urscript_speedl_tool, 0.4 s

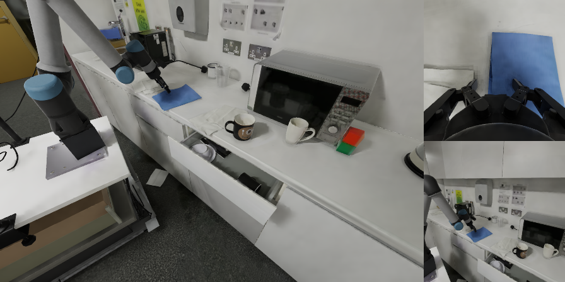R -290 479 1000, 35 91 24, 58 -1 -81, 85. Camera 509, 0 68 73, 100 0 0

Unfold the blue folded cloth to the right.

speedl(in_tool([0.000, 0.000, 0.000, 0.00, 0.00, 0.00]), a=5)
rq_move(151)
